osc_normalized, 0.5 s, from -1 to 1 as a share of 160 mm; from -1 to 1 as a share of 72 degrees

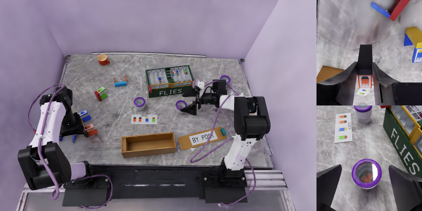R 368 -143 92, 16 96 -22, 99 -17 -1, 85. L 199 345 126, -7 15 -99, 92 40 0, 26. Camera -164 16 965, 51 -3 -86, -1 -100 2

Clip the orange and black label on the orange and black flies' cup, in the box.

[0.001, 0.000, -0.213, 0.004, 0.003, -0.011, -0.96, 0.000, 0.000, 0.000, 0.000, 0.000, 0.000, 1.00]
